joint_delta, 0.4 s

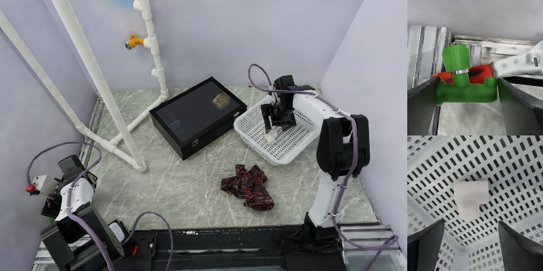R joints 7 113 89 -47 0 0, 415 -257 83, 33 3 -94, 11 -99 0, 67. L joints 35 64 27 -25 -48 -44, 111 517 69, -17 79 -58, 98 11 -15, 72. Camera -141 32 851, 57 0 -82, -2 -100 -2

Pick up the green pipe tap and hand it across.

R500500500500500500501 L318412516432493486490
